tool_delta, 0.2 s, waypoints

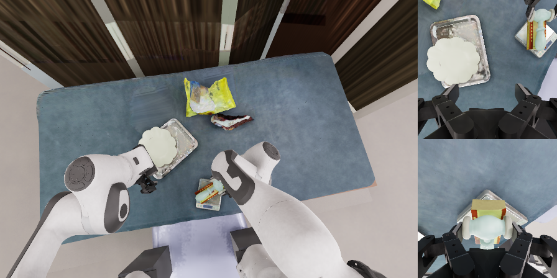R 42 943 23, -46 84 -29, 54 0 -84, 66. L -207 781 65, 16 98 10, 52 0 -85, 85. Camera 1009, 0 97 23, 100 0 0

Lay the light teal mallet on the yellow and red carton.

R500500500500500501519 L501498498500500499499
